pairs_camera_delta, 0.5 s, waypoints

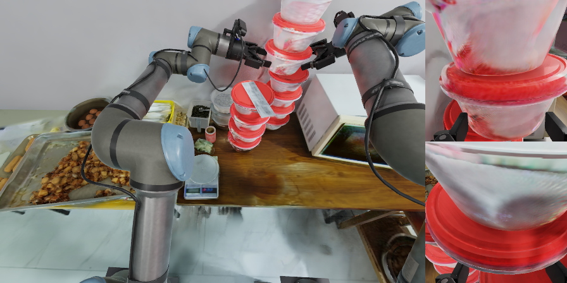R 347 -317 689, -83 20 52, 18 -78 59, 88. L 226 -331 691, 97 17 16, -4 80 -59, 88. Camera 767, -2 -61 -80

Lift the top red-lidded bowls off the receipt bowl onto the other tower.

R: position x=+23 y=-16 z=+15 rotation rx=+0.0 ry=+0.4 rz=+0.5 | L: position x=+28 y=-14 z=+16 rotation rx=+0.1 ry=+1.2 rz=+0.0
